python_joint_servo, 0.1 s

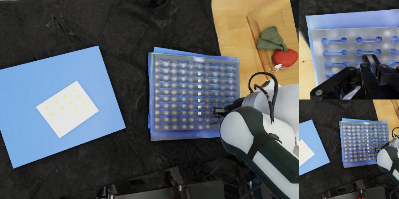R joints -21 18 1 -133 -3 150 -18, 486 -174 67, -1 -2 -100, -5 100 -2, 6. Camera 448 238 720, 10 -25 -96, 5 -96 26
arm.servo_j([-0.363, 0.314, 0.023, -2.313, -0.060, 2.616, -0.312])
arm.gripper.move(0.006)

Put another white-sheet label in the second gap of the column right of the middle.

arm.servo_j([-0.387, 0.332, 0.043, -2.307, -0.024, 2.627, -0.356])
arm.gripper.move(0.000)
